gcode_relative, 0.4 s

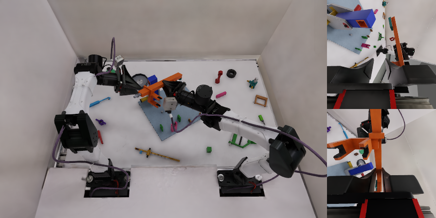R 317 42 310, 44 90 1, 37 -19 91, 16. L 328 161 270, 18 -90 -41, -3 -42 91, 40. Camera -169 41 950, 50 1 -87, -1 -100 -1

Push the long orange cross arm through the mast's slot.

T1 G91 G1 X-0.6 Y0.7 Z0.6 A0.0 B-0.3 C0.1 S0.0
T2 G91 G1 X-10.3 Y-9.8 Z38.1 A-3.6 B7.9 C0.4 S41.5
